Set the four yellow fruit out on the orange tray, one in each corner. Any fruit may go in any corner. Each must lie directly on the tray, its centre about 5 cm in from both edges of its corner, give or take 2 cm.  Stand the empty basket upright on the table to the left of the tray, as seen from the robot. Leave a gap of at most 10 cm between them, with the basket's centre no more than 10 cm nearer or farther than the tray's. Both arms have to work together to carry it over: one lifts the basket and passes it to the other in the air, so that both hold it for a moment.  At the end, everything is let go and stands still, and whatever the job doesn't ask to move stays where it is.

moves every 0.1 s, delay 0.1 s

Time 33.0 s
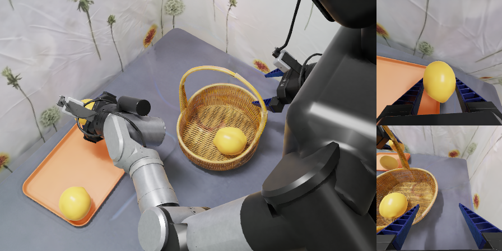C556 R544712426428560535543499590104e649646374 L425718410442558557538457582068e491661310

L492514499
L496512500500498500490
L497511499
L499506500
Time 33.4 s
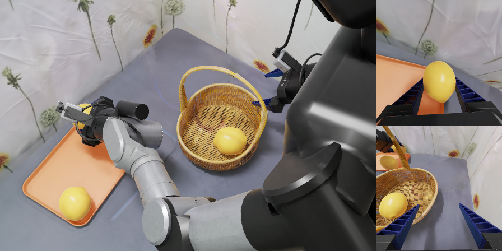C556 R544712426428560535543499590104e649646374 L422723410440557556536457583068e492661315

L498505499
L499507499
L500509499
L499508500
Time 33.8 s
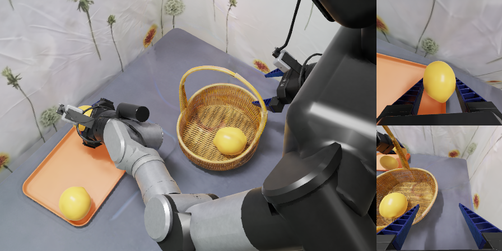C556 R544712426428560535543499590104e649646374 L422726410440557556536457583068e493661316

L499505499
L499502499
hold
hold
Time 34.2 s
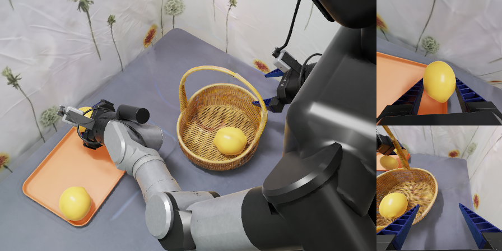C556 R544712426428560535543499590104e649646374 L422727410440557556536457583068e494661317

hold
hold
L500500500500500500528
L500500500500500500528
L500500500500500500519
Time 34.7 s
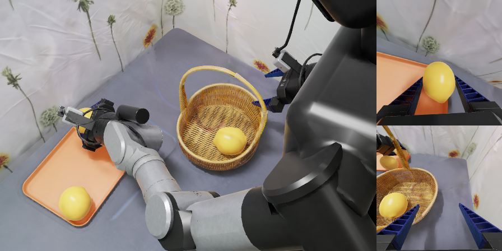C556 R544712426428560535543499590104e649646374 L422727410440557555535457583084e494661317

hold
hold
hold
hold
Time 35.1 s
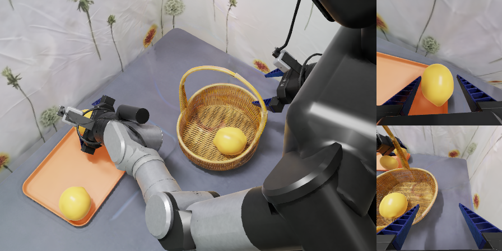C556 R544712426428560535543499590104e649646374 L422727410440557555535457583095e493661316

L503489493
L505478486
L506468480499503500500
L509464479498505499500
L508470484495511499500
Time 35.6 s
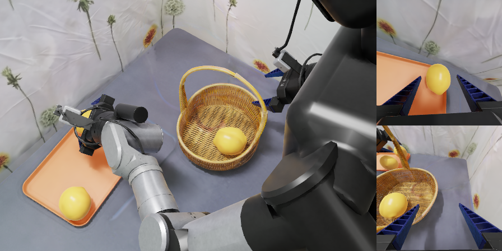C556 R544712426428560535543499590104e649646374 L424718404441559556536458583095e490660306

L510481490493516498500
L509485491493517498500
L512486492493517498500
L515488492493518499500
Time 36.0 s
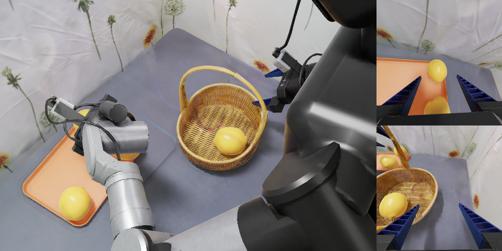C556 R544712426428560535543499590104e649646374 L429710399458567561553463577095e480651296

L517489492493518499500
L519491491494517499500
L521492492495518499500e493486492
L525495491495518499500
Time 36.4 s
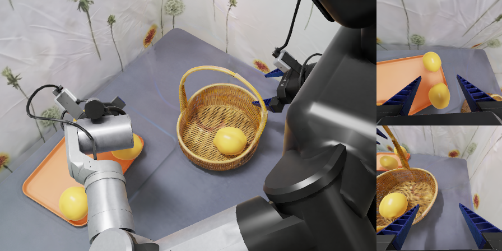C556 R544712426428560535543499590104e649646374 L437706396476573564571468563095e474642291

L525494492495517499500
L528496492495518499500
L529497492496518499500
L531499491496518499500
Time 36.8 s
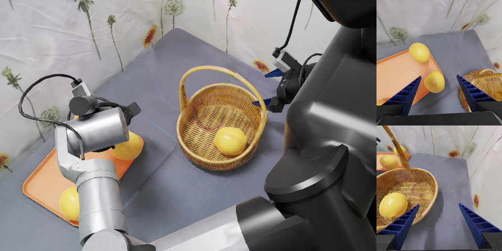C556 R544712426428560535543499590104e649646374 L449704393495578563585470543095e473638290

L532499492496519499500
L533499492497519499500
L533500492497518499500
L533501492497518499500
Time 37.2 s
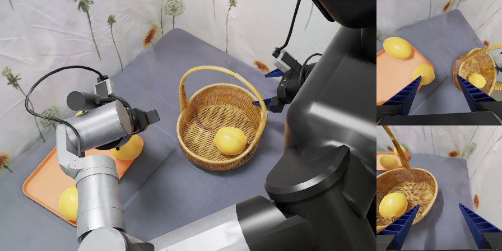C556 R544712426428560535543499590104e649646374 L463704390514581558593470519095e472636290

L534501493498518498500
L535501493499518497500e503507506
L535502492499519498500e503508507
L535502492499519497500
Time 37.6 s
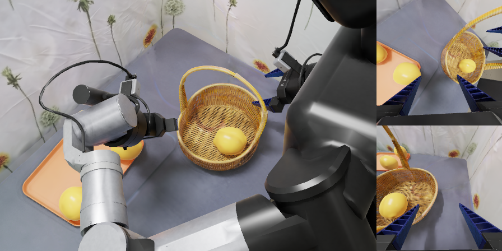C556 R544712426428560535543499590104e649646374 L477704387531581549595468494095e472637292

L532502492499518497500
L518502495500510498500
L515502495500508498500
L517502494499510497500
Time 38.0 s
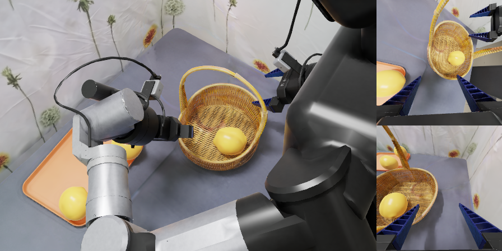C556 R544712426428560535543499590104e649646374 L488704385543580542590465474095e473639295

L517502494499510497500
L510501496500507499500
L509501496500506499500
L509501497500506498500
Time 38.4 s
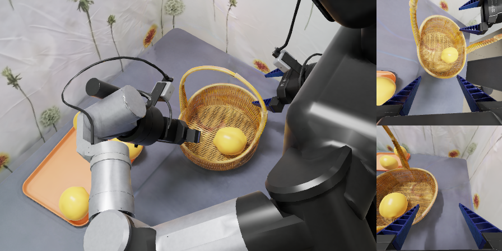C556 R544712426428560535543499590104e649646374 L494705383550579535585462463095e473640297

L508501497500505498500
L507501497500504499500
L507501497500505499500
L508501497500505499500
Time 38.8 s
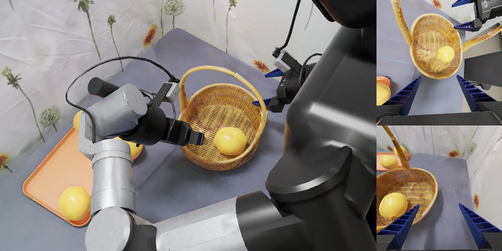C556 R544712426428560535543499590104e649646374 L497705382555577532581461457095e473641299

L506501497500504499500
L503501498
hold
hold
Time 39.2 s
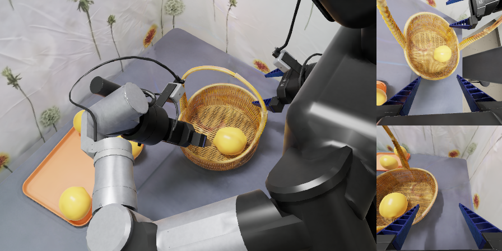C556 R544712426428560535543499590104e649646374 L499705381557577530579460453095e474641300

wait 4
L509505504
L518511508
L525514511
L526516511
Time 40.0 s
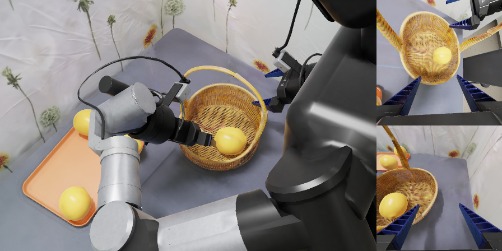C556 R544712426428560535543499590104e649646374 L504708383557577530579460453095e475643302

L527516511
L526516511
L524517511
L522519510
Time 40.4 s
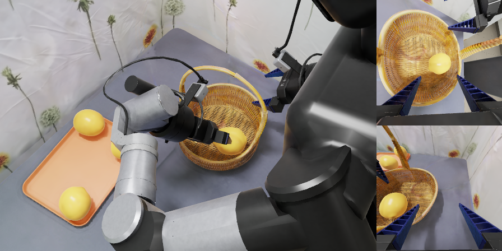C556 R544712426428560535543499590104e649646374 L514715389557577529579460453095e478648306

L519521508
L517521507
L513518505
L510514504
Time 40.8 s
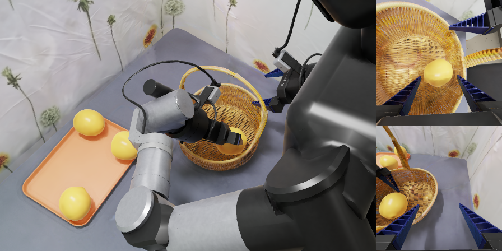C556 R544712426428560535543499590104e649646374 L522723392557577529578460453095e482652310

L508512504
L508512504
L504508501499500500463
L501503500499500500463
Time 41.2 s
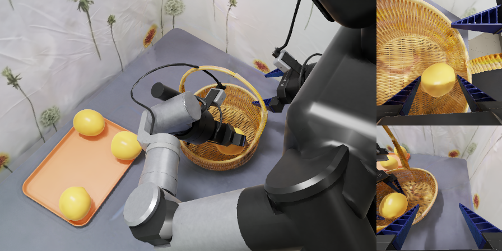C556 R544712426428560535543499590104e649646374 L525727394557577529578460453088e485654313

L500501500500500500476e503504499
L500500500500500500480e503504498
L500500500500499500481
L500500500500499500481
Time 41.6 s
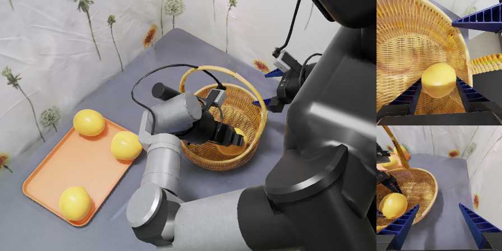C556 R544712426428560535543499590104e649646374 L526728394557577529578460453078e486655313

hold
L494492496
L488485493
L482478493
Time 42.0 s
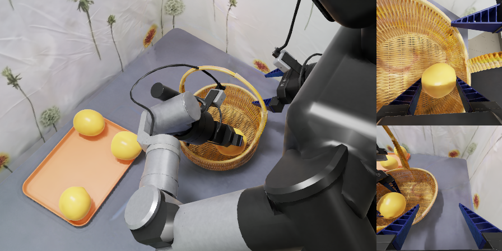C556 R544712426428560535543499590104e649646374 L524726393557577529579459453078e485654311

L481475493
L479476492
L478478490
L476480490
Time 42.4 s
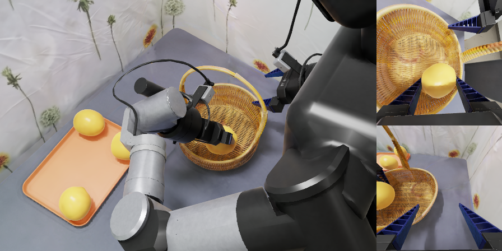C556 R544712426428560535543499590104e649646374 L516717389557577529579459454078e480650307

L475482490
L478485490
L481488492
L485490494
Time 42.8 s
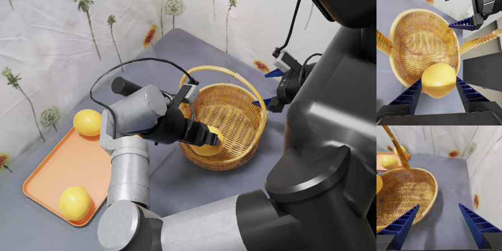C556 R544712426428560535543499590104e649646374 L507710384557577529579459453077e476646303

L490493497
L491495497
L492495497
L491495497
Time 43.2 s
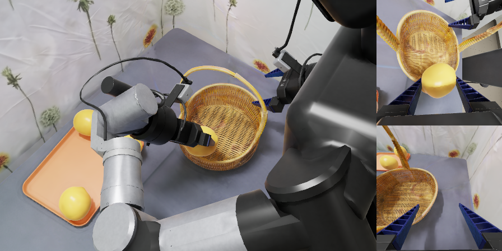C556 R544712426428560535543499590104e649646374 L503708382557577529578459453077e475644301

L493496497
L492496497
L492496498
L492496498
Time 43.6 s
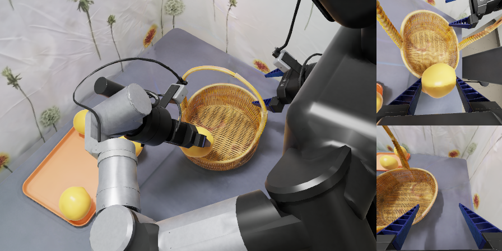C556 R544712426428560535543499590104e649646374 L501706381557577529578459453077e474643300

L495497499
L498498500
L499499500
hold
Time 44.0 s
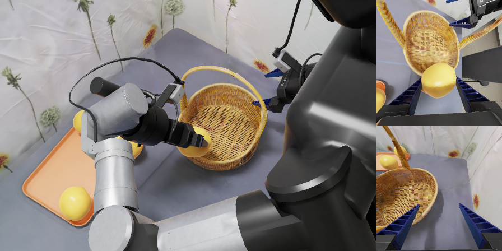C556 R544712426428560535543499590104e649646376 L499706380557577529579460453077e474642299

hold
R489500504494497498500 L487499498498494500490
R478499509488494497500 L475500495496488501490
R470487514487492497500 L467502494495484502490
R472484513487492495500 L466502494495483502490
R473474511488493494500 L467501494495484502490
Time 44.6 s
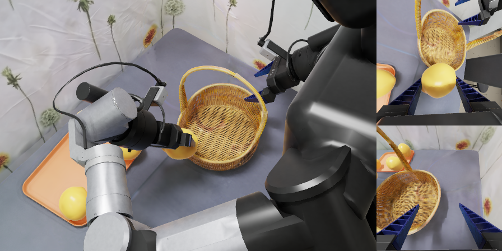C556 R537712428430569516536515592104e646652397 L489705379550580534586459470077e473640296

R477470508488494492500 L468501494496484502490
R483477506494496496500 L479501497498489502490
R485477505494497496460 L479501496498490502490
R486474499488496492460 L475501496498487502490
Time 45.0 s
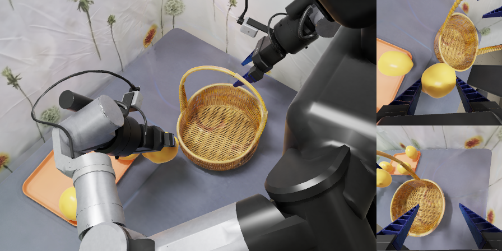C556 R529702430436577499531527591097e634655421 L478706377541583539591460490077e472637292

R485474505493497495470 L478501496498489502490
R487475502493498495489 L479501496498490501490
R487471495488498493500 L473500497498487501490
R487474500492498495500 L476500496498489502490
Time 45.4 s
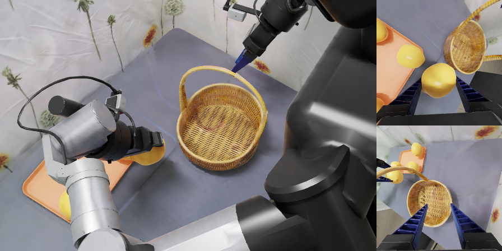C556 R524691428445582484530538587061e620653436 L468706375532585542592462507077e472636289

R489475498491498495500 L478500497499489502490
R490471492487498493500 L473500497499486501490
R491477496491499495500e478479522 L478500496499489501490
R492477493491499495500e483476520 L477501496499489501490e502503496
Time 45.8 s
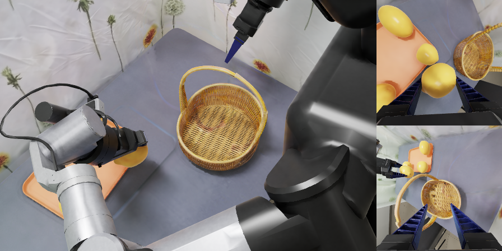C556 R520680426452582469532549581061e607648446 L458706374523586546590464524077e471635287

R494473488487499493500 L472501496499486501490e502503497
R494478493491499495500 L480501497500489501490
R495479490490499495500e486482511 L479501497500489501490
R496473483485499494500e485478512 L472501496500486501490
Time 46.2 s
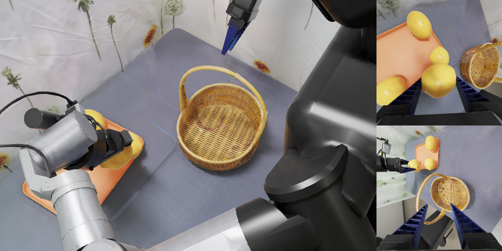C556 R518670421460580455535558573061e600640452 L449706373513587548585465539077e472635286

R496481492491500496500 L477501496500490502490
R497483491491500496500 L477501496500489502490
R499477484487499494500 L470503496500484501490
R498485490492500497500e495486506 L464504494500482501490
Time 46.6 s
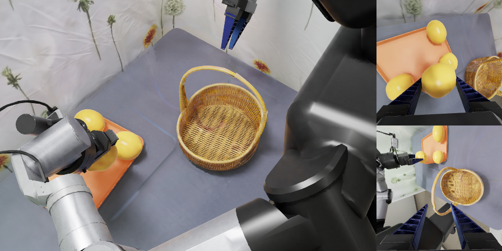C556 R517661415466574441539568563061e595635455 L439706371503587549577467554077e472635286

R498496498e504484507 L465504495501483502490
L467505497502483502490
L467507496502482502490
L468510495502482502490
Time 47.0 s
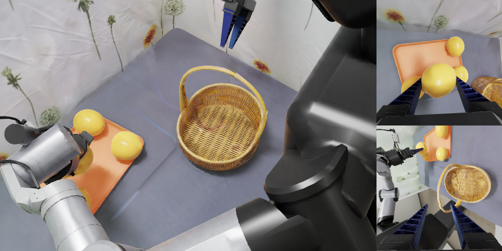C556 R516658414467572438540570560061e595631456 L424708369487586549561468572077e472635286

Re502491503 L469512496503483502490
Re503490504 L469515495504483502490
L469516494504482502490
L471518494504482502490
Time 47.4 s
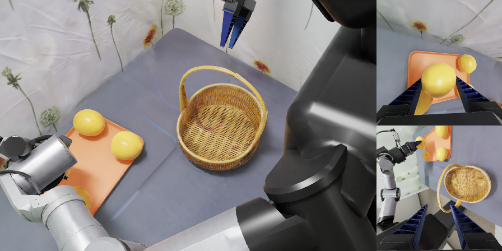C556 R516658414467572438540570560061e595629457 L410713367471583548542466584077e473638289

L474518496504484503490
L485513496502490502490
L489512497502493501490e506511507
Re502492502 L487514498503492502490
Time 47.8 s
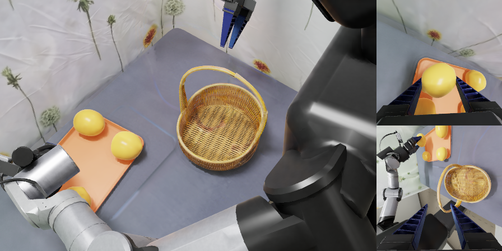C556 R516658414467572438540570560061e595629457 L401718366459579545526463589077e474642292

Re502492503 L489515497503492501490
L493513497502495500490
L496511499501497500490
L497509500
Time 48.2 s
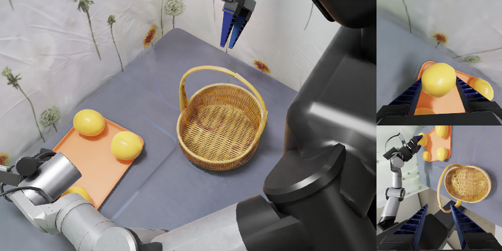C556 R516658414467572438540570560061e596627457 L397724364455577544519460590077e476645296

L498505500500499501490
L499504500
L501506502
L501508501
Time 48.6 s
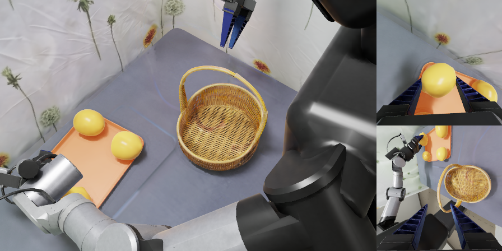C556 R516658414467572438540570560061e596627458 L396726364453577544518460590077e477646297

L500506500
L499505501
L500504501
hold
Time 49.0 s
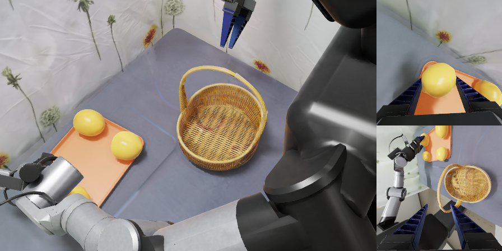C556 R516658414467572438540570560061e596627458 L396729364453577543518460590077e477647299

hold
hold
hold
L500501501501499500519
L500501500500499500519
